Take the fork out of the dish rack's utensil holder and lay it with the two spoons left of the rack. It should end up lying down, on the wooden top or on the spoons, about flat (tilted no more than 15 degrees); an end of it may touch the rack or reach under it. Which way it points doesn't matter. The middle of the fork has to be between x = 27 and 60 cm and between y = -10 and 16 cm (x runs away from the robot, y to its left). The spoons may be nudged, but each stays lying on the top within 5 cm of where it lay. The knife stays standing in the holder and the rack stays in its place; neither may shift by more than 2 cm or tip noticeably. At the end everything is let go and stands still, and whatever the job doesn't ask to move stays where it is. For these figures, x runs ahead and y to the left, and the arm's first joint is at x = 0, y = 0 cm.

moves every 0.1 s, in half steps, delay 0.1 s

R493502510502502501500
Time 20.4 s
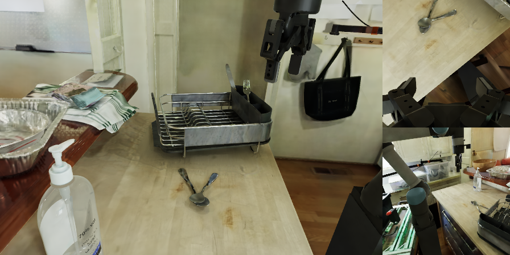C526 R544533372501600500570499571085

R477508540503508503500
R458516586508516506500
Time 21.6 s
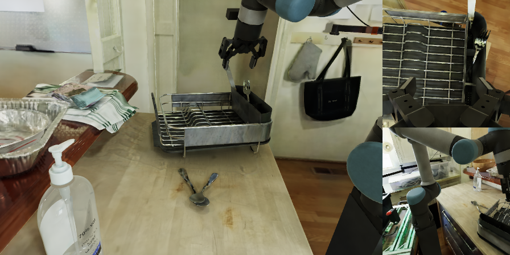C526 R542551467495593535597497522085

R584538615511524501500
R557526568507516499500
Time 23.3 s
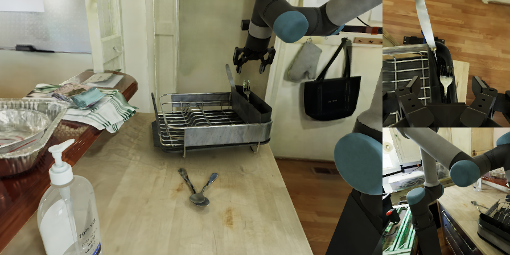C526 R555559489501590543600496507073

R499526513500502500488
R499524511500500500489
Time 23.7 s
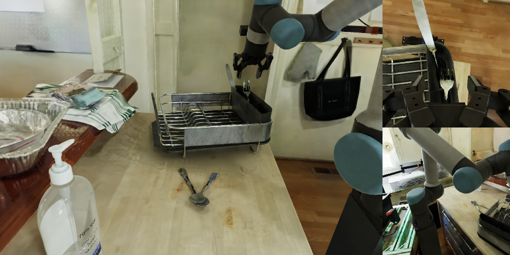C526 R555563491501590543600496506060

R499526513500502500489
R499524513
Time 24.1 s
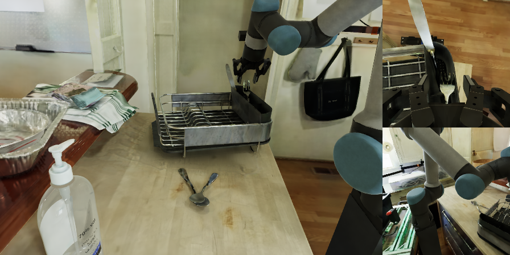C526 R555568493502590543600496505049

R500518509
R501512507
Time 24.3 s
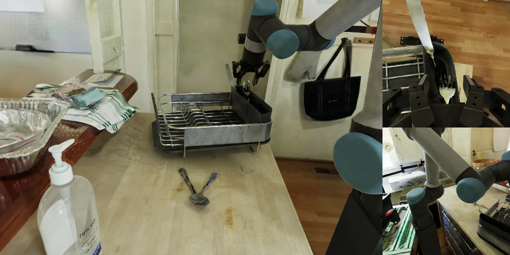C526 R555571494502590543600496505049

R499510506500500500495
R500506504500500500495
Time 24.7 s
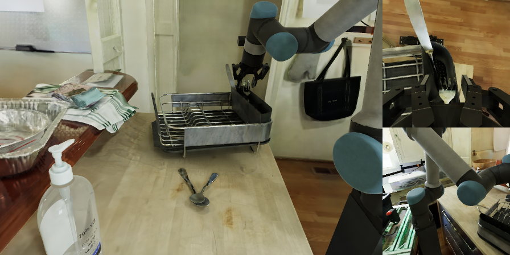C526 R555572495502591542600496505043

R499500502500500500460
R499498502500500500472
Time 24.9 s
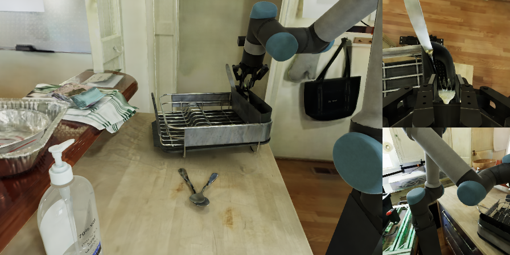C526 R555572495502591542600495505026

R499498502500500500475
R499498502500500500475
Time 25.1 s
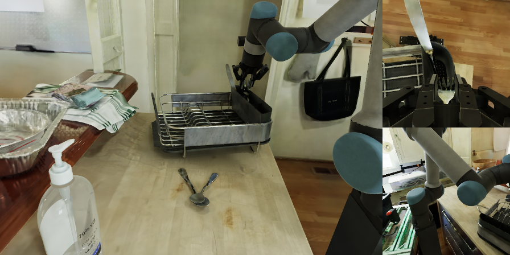C526 R555572495502591542600495505025

R499500502502500501475
hold
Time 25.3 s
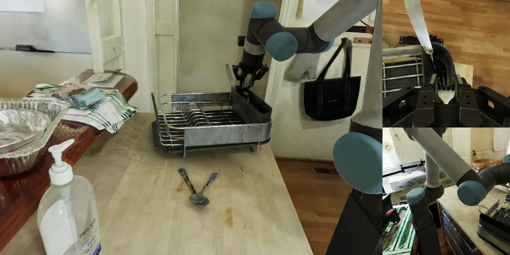C526 R555572495502591542600496505025

hold
hold
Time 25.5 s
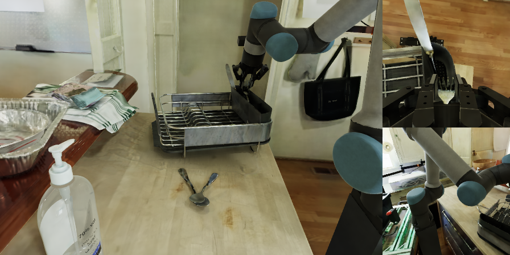C526 R555572495502590543600496505025

hold
R499494502
R500490504
R499480511498500499490
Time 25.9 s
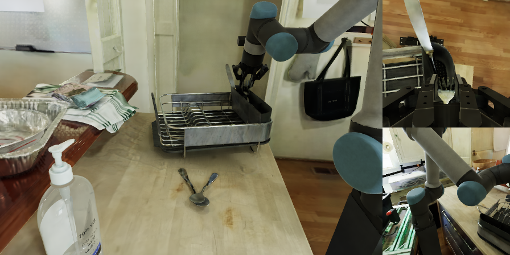C526 R555572495502590543600496505025

R500472513496500500490
R500466515
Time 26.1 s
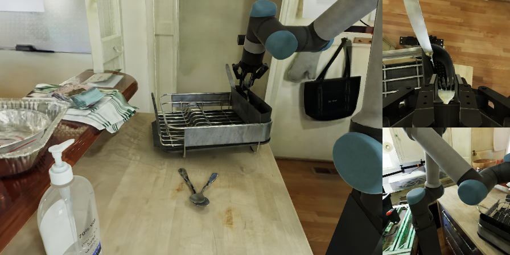C526 R555571496502591542600495505025

R499470513
R499470513496500500490
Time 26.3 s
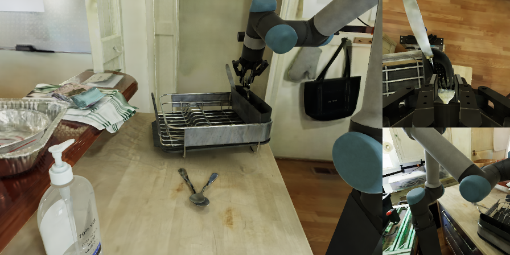C526 R555568497502592540600496505025

R499468513490500498490
R500464515487498499490
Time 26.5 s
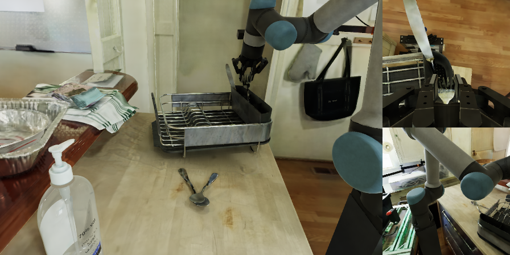C526 R555567498502592538600495505025

R500466515489498499490
R500468515487498500490
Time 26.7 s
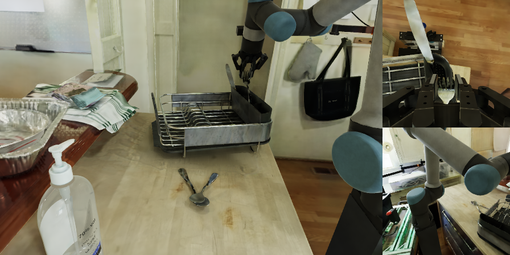C526 R555564499503594534600495506025

R499468513482500501490
R499468513478498499490
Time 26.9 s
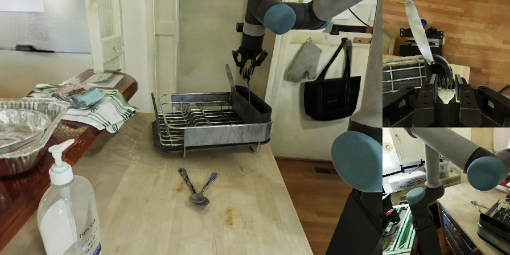C526 R555561501503595530600495506025

R499474511480498500490
R498472508476498500490
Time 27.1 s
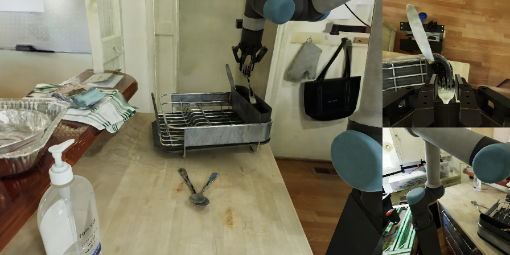C526 R554558502503597523600496507025

R500470504471498500490
R499472502471498500490
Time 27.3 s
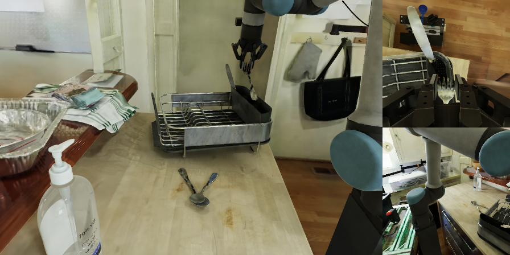C526 R554556502503599515600496508025

R501474498467498500490
R501472494462500500490
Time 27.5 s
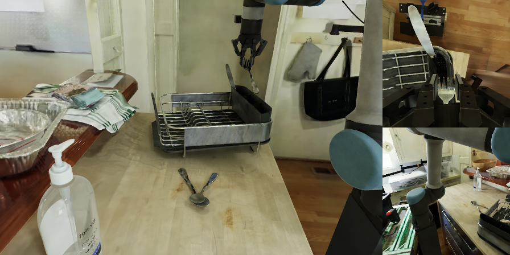C526 R554553502503600505600497509025

R502478496471500500490
R500482496471500500490
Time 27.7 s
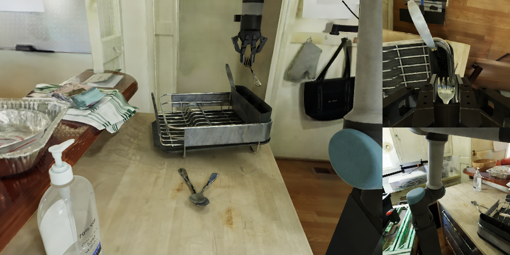C526 R554551501503600493600498509025

R501480494464498501490
R500482496471498500490
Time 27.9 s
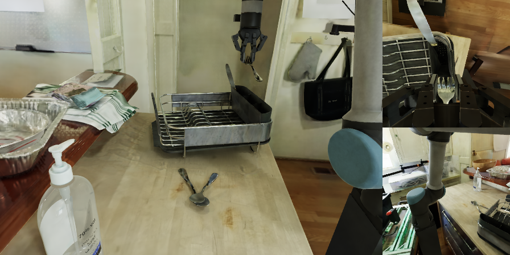C526 R554549501503599484600499509025

R501494498488500501490
hold
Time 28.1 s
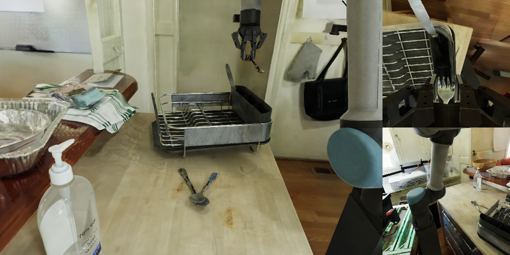C526 R554548500503597475599500510025

hold
hold
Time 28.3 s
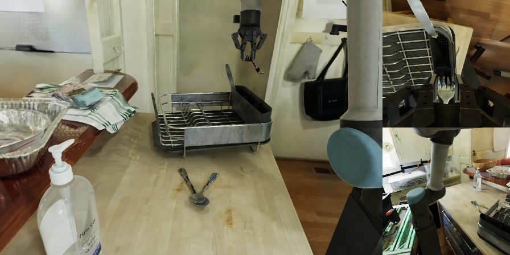C526 R554548500502597475600500510025

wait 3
R488500492500496500490
R452512469500486500490
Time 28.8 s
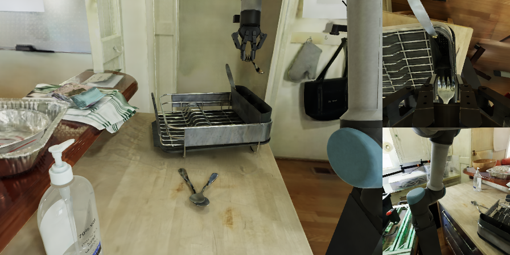C526 R554548500502597476600500510025

R406528432500472500490
R360544392500460500490
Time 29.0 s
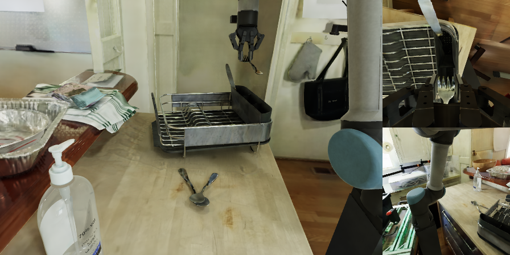C526 R549549497503597476599500515025

R331554350500448500490
R316564310502440501490
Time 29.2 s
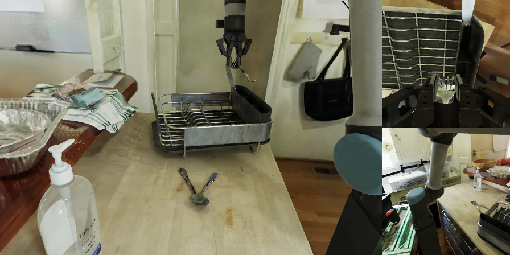C526 R536554487507597476596500528025

R319572272502432501490
R335574242500428500490
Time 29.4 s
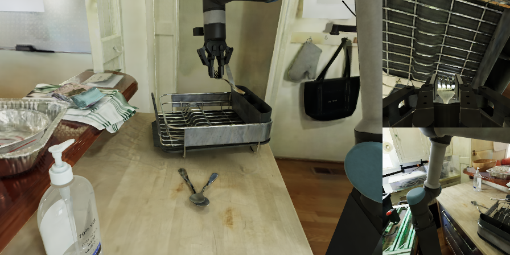C526 R519560469511597478589500546025

R403546328501452498490
R423546317500452500490
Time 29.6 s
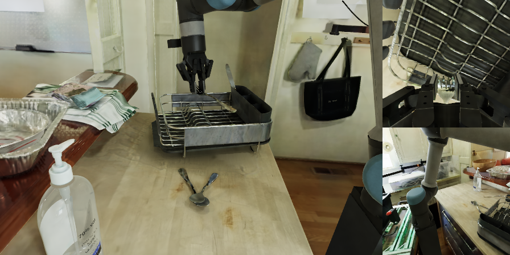C526 R505566446515597481576500564025

R432554284502446501490
R442546310500454500490
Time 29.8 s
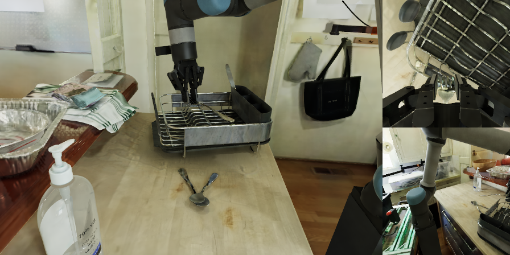C526 R499571431518597484567500574025

R464542320500456500490
R480544308500454500490
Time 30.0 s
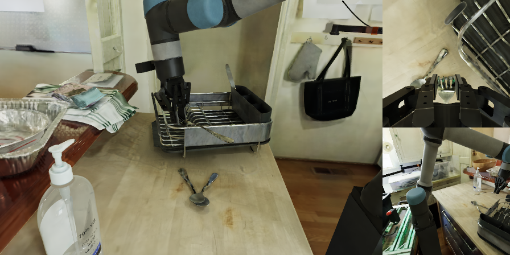C526 R494575413520597487555500584025

R487558254500440500490
R507546298500450500490
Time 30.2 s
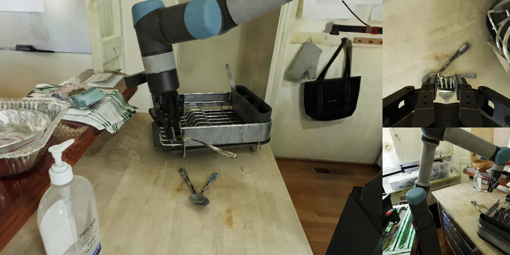C526 R492580393522597490540500592025

R514534350500462500490
R513520409500476500490
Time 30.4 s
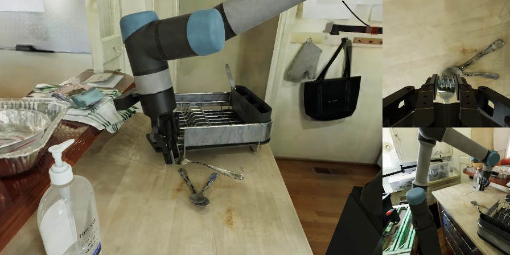C526 R493585372524597494523501597025

R505508460502490501490
R502502490
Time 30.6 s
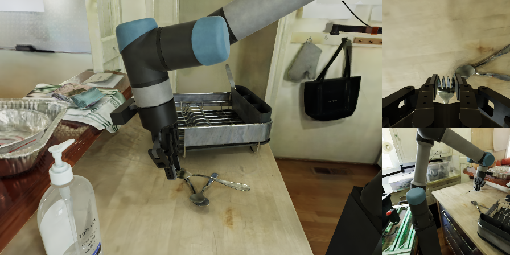C526 R493586368524597495519500598025

hold
hold
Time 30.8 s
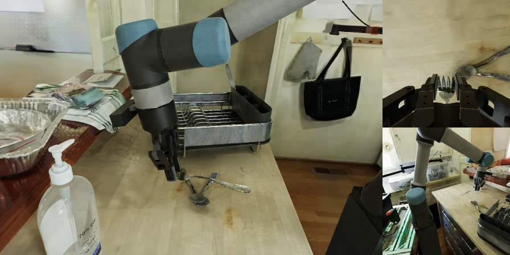C526 R494586367524597495519500598025

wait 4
R500510500
R500522500
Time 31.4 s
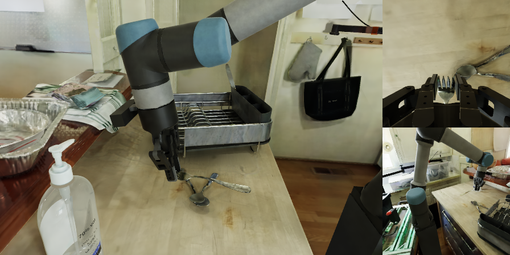C526 R494586367523597496519500598025

R500534500
R500528500
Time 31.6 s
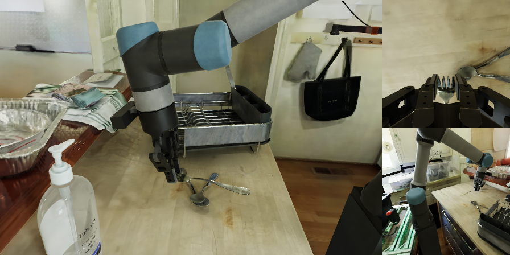C526 R493588367523597496519500598025

R501528498
R501530498
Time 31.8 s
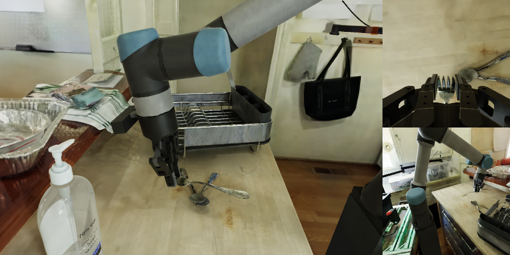C526 R493590367523597496519500598025

R503538499
R502530501
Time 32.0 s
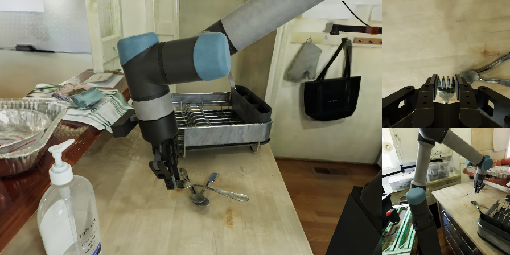C526 R493592367523597496519500598025

R502530501
R500534500
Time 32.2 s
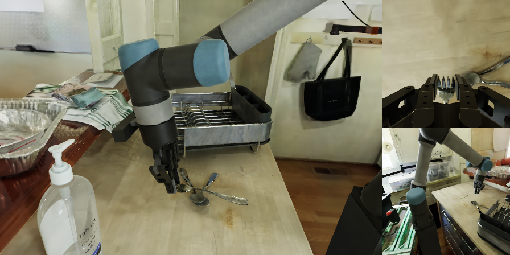C526 R493595367523597496519500598025

R502540501
R503530499
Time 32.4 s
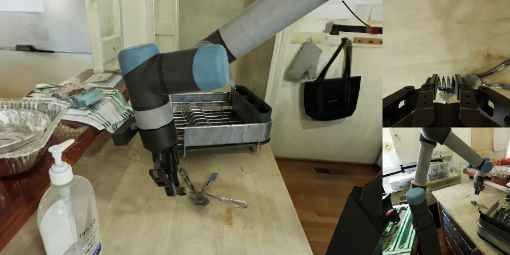C526 R493597367523597496519500598025

R503530499
R502534501
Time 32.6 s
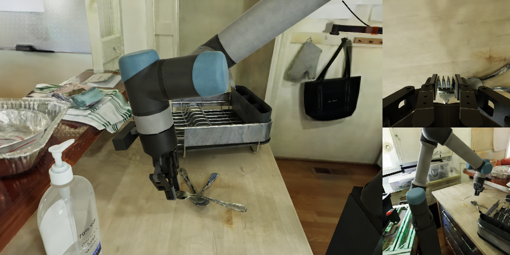C526 R493599367523597496519500598025

R502540501
R502530501
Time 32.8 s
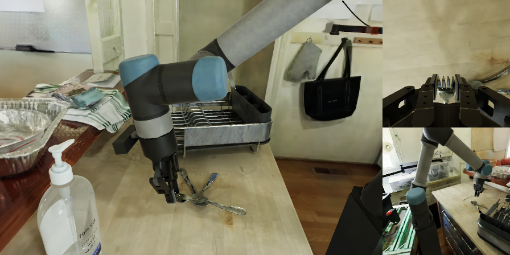C526 R493602367523597496519500598025

R502530501
R502534501
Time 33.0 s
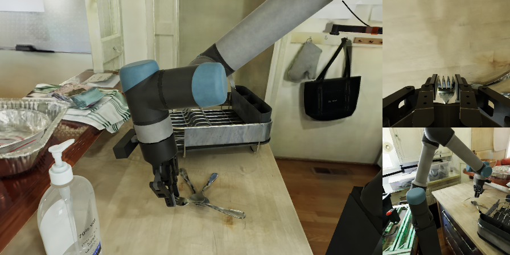C526 R493604367523597496519500598025

R504540500
R504530500
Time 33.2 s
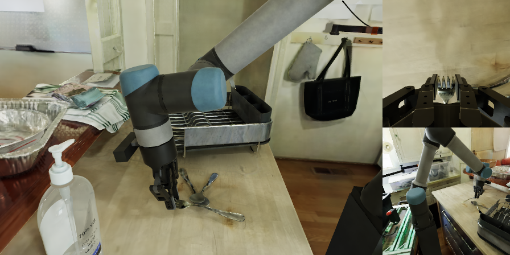C526 R493607367523597496519500598025

R502524501
R502522501
